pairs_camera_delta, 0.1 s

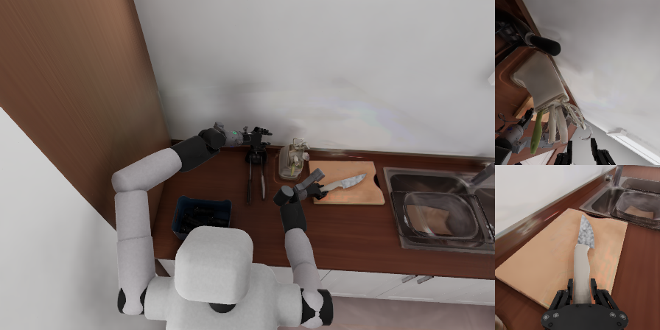R 359 116 1390, 80 -5 60, 42 75 -50, 29. L 81 -106 1180, 81 -6 58, 19 -92 -36, 31. Camera 1257, 3 -56 -83

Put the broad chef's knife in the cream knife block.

R: position x=+4 y=-4 z=-7 rotation rx=+0.4 ry=+0.4 rz=-0.4 grip=-29 | L: position x=+0 y=+0 z=+0 grip=-1
